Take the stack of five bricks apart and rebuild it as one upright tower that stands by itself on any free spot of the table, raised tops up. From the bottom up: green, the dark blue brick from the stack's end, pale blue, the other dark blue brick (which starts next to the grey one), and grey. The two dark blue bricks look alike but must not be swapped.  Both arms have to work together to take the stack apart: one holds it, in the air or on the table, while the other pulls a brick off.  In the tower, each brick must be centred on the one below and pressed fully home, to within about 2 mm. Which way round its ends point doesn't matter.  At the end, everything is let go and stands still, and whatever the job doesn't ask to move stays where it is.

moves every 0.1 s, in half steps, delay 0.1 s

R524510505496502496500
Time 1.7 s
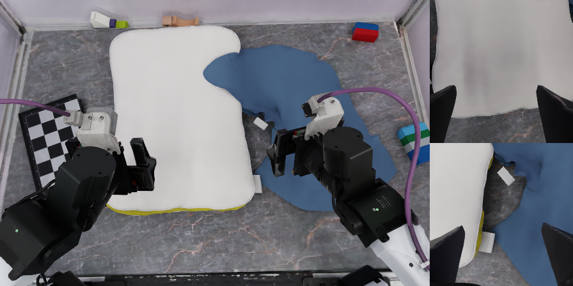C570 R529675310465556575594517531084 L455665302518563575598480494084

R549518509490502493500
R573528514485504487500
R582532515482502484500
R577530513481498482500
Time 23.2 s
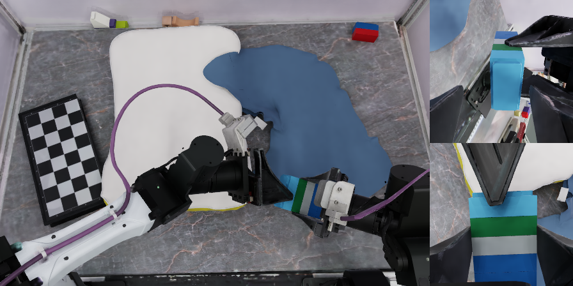C570 R533671279416540536529478593063 L531673284593536512538412471069

L515482505
L511478506
L508476509
L508476509
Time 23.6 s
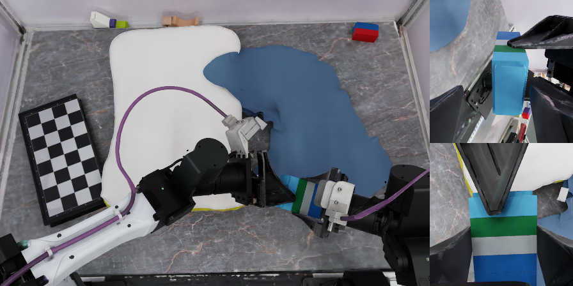C570 R533671279416540536529478593063 L533674283592536512538412471069

L507476507
L505480506
L504486504
L501494501
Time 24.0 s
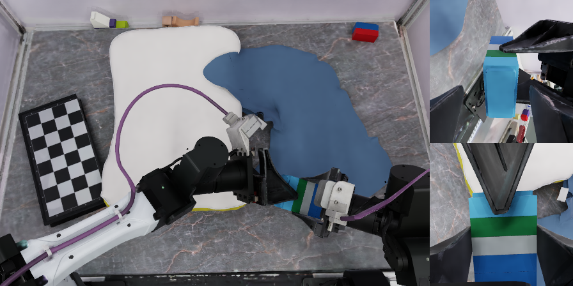C570 R533671279416540536529478593063 L534672284593534513536412470069

hold
hold
hold
L500500500499500501460
L500500500499500501460
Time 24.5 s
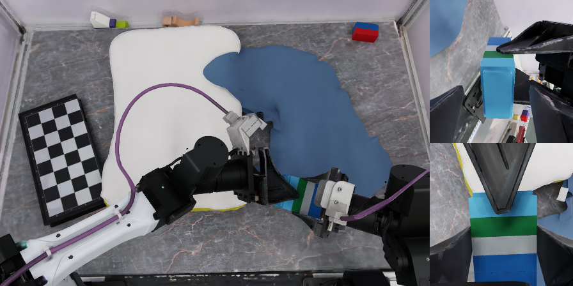C570 R533671279416540536529478593063 L534671284593534513536412469063

L500500500499500501460
L499502499499502501469
L499502499499502501470
L499502499499502501470
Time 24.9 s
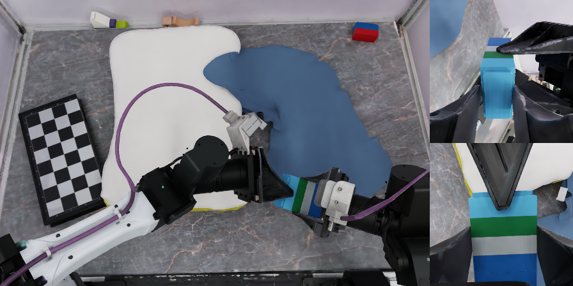C570 R533671279416540536529478593063 L534671285593534513536412469031

hold
L480494502
L464486506
L446478509
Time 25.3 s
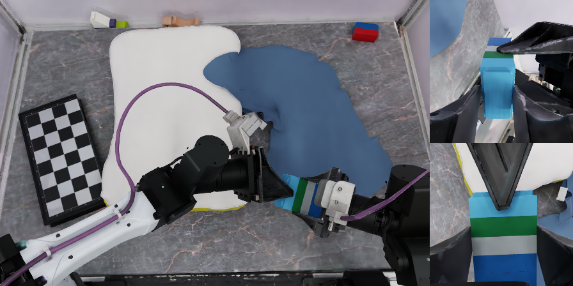C570 R533671279416540536529478593063 L534671285593534513536412470031

L432470506
L416468509501500504490
R506506503 L408472512505500506490
L417506487512512519490
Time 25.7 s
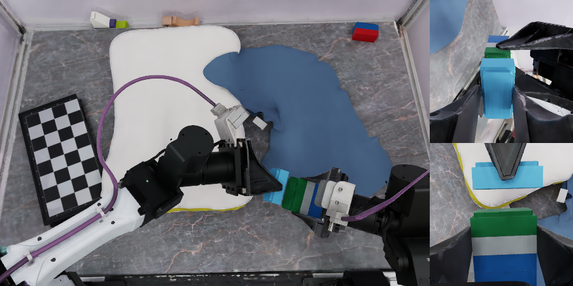C570 R533671279416540536529478593063 L527666288593533513536411471031

L423546467516520532490
L427576453520528542490
L427582450522530545490
L424580453525530545490
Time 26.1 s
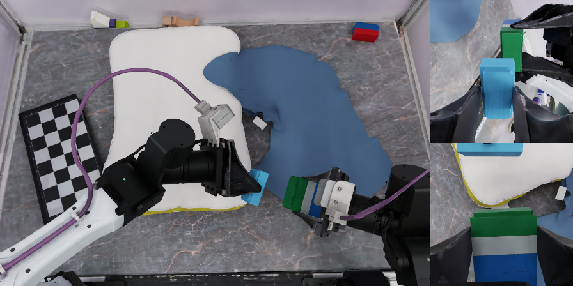C570 R533671280416541537530477593063 L517669286590543510544418463031

L424576453528530545490
L421574456529530546490
L420576457529528546490
L421578456531530548490
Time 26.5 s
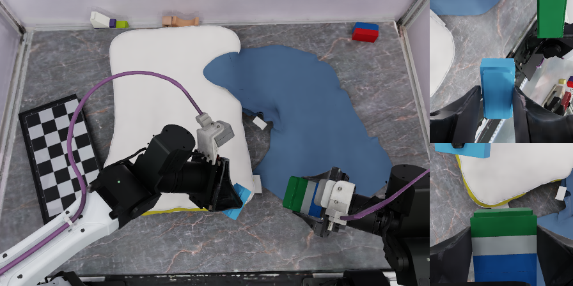C570 R533671280416541537530477593063 L508678281580559504553432448031

L421578453531530548490
L418584453529530549490
L414588454528528551490
L411588457526528552490
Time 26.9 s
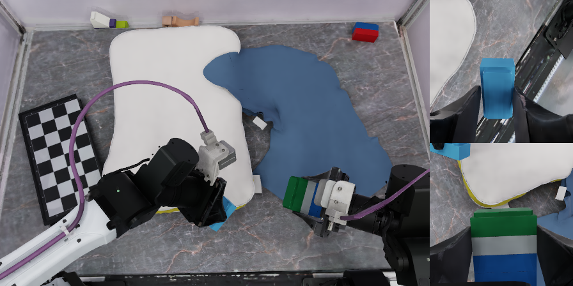C570 R533671280416541537530477593063 L499687276568573503556451433031

L412586458526528552490
L412584461529528552490
L412582461529528552490
L409580464529528552490
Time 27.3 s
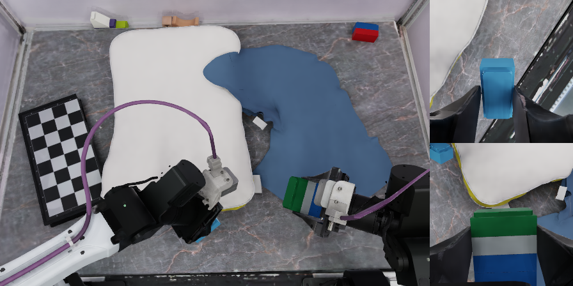C570 R533671280416541537530477593063 L490697271552585505555471421031

L409578467528526551490
L426558479522518539490
L435558486517514530490
L448556494513510523490
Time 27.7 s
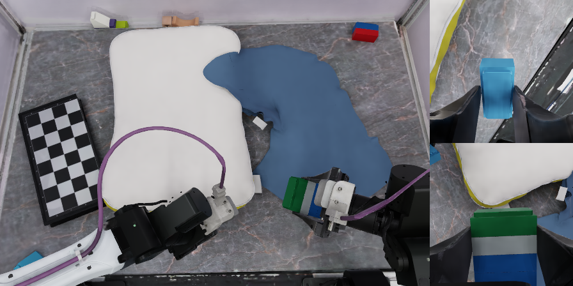C570 R533671279416540536529478593063 L482706266536593509548490413031

L455558493512508519490
L465550492508508514490
L476542495507506510490
L480540499507504507490
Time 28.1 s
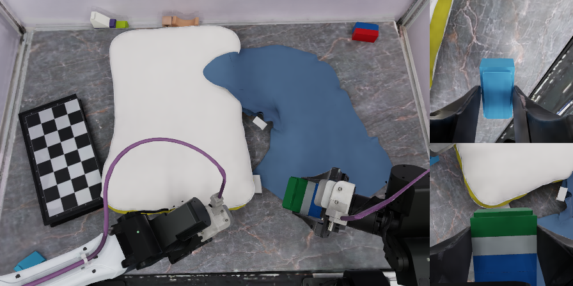C570 R533671279416540536529478593063 L477712265530595512546496411031

L480542496504504507490
L479544495502504509490
L479542495502504509490
L479540495502504509490
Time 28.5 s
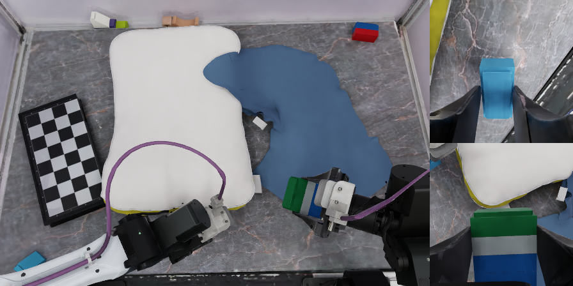C570 R533671279416540536529478593063 L478715266531594513546497411031

L478540493502504509490
L478534493501504510490
L478528493501504510490
L478524493501504510490
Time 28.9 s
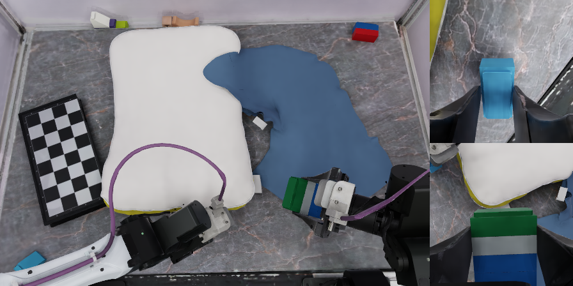C570 R533671279416540536529478593063 L478717266531594513546497411031

L476522492501504507490
L476520492501504507490
L476518492500502508490
L486508497
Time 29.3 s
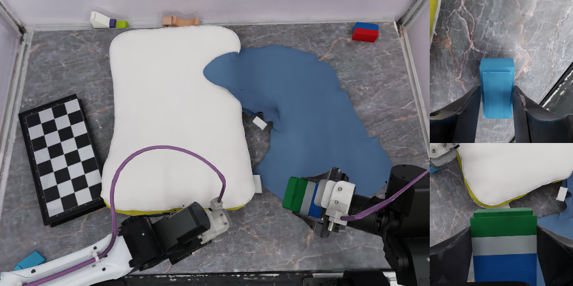C570 R533671279416540536529478593063 L476719265529595513545498411031

L494500500
L496500498
L496500498
L496500498
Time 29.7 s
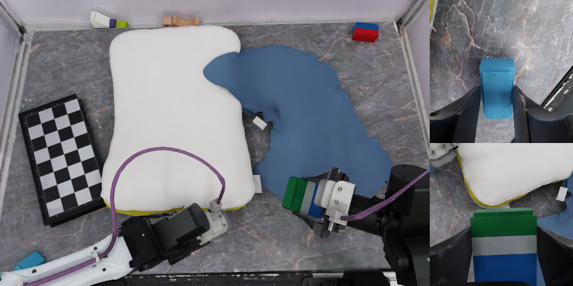C570 R533671279416540536529478593063 L475720265528595513545499411031

L496500498
L497500497
hold
hold
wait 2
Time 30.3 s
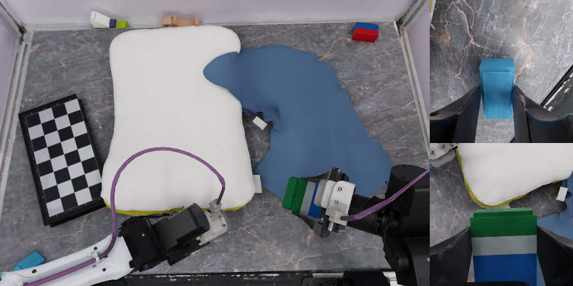C570 R533671279416540536529478593063 L475720265527595513545499411031

hold
L500504500
L500508500
L500512500
L504514502
L507514505
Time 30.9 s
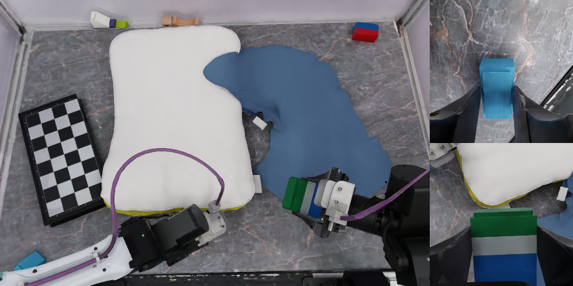C570 R533671279416540536529478593063 L474721265526596512545499411031

L510516505
L508520506
L507522505
L507520505
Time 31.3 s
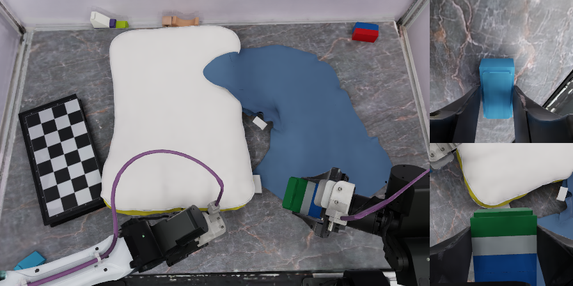C570 R533671279416540536529478593063 L474722265527596513545499411031

L506524503
L500500500
hold
L500498500
hold
L500498500500500500526
L500498500500500500526
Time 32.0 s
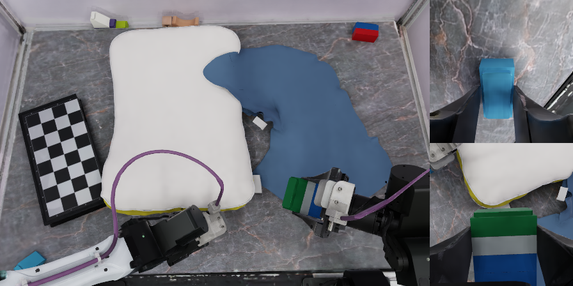C570 R533671279416540536529478593063 L474722265527595513545499411031

L500498500500500500524
hold
hold
hold
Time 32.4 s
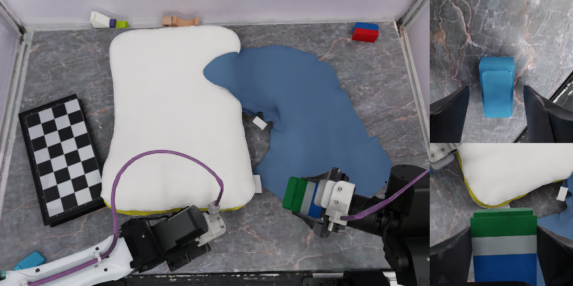C570 R533671279416540536529478593063 L474722265527596513545499411056

hold
L504468502
L504438502
L517402509496494490512
L535378517492490480512
L543394523483482472509
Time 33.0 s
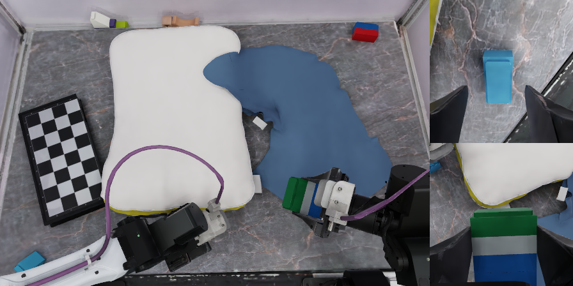C570 R533671279416540536529478593063 L476714265529595513545499411063

L546418520473478468500
L547440522467474465500
L557444518466474460500
L569440521466476458500
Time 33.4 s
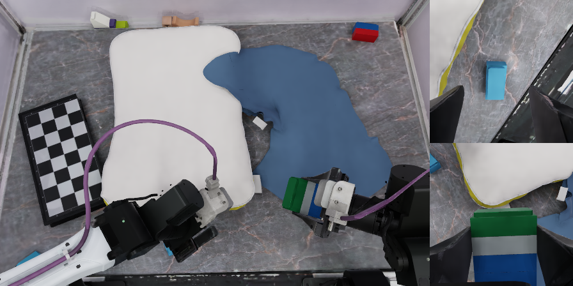C570 R533671279416540536529478593063 L482701270542590510552485416067

L578436526468474453500
L584430532468474451500
L586426535469474449500
L588422536470474446500
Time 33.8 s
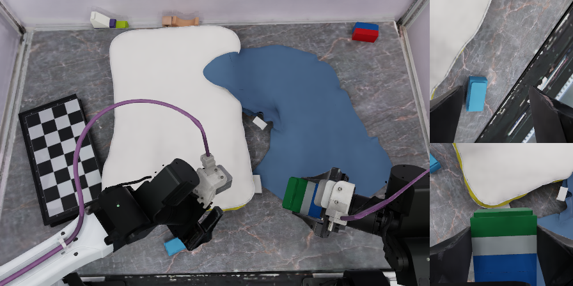C570 R533671279416540536529478593063 L490694272556583505558465427067

L588420539471474445500
L586420540471474445500
L587416545473474444500
L589412546473474444500
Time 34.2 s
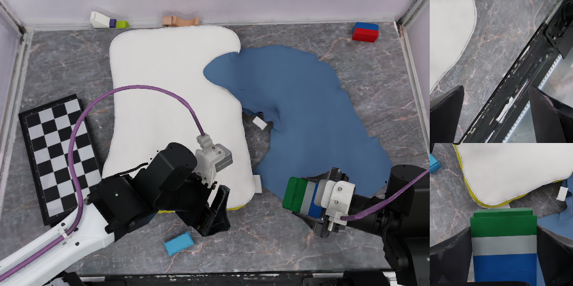C570 R533671279416540536529478593063 L501686275571570503558444441067

L587408547474474442500
L586404549475472444500
L584402550475472444500
L582414547479476448500
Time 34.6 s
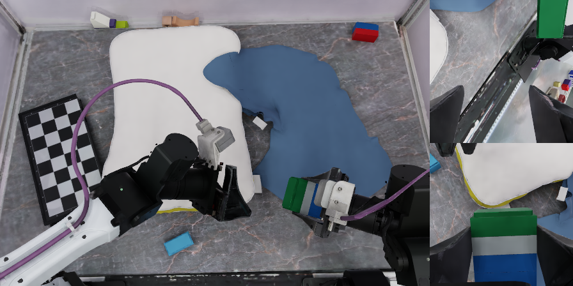C570 R533671279416540536529478593063 L512677279584555506552426457067

L576426541483480455500
L567438534489484461500
L559454522494490470500
L552464515498494477500
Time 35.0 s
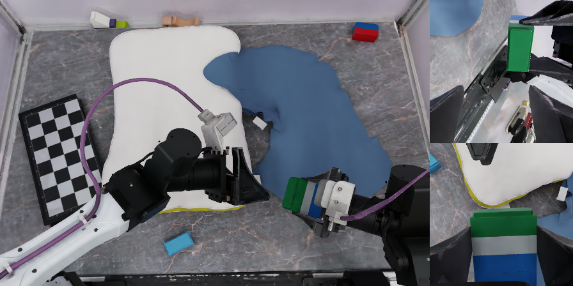C570 R533671279416540536529478593063 L520671284590542511543415470067

L543476512502498485500
L538482514502498487500
L535482514505498487500
L536478513508498488500
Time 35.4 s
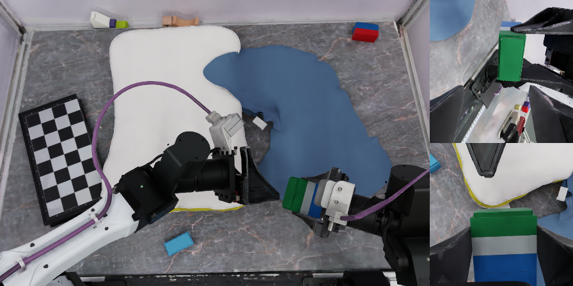C570 R533671279416540536529478593063 L525671284591539511541413473067

L535478511508498488500
L531476513506498489500
L525476515506498489500
L521474516506498489500
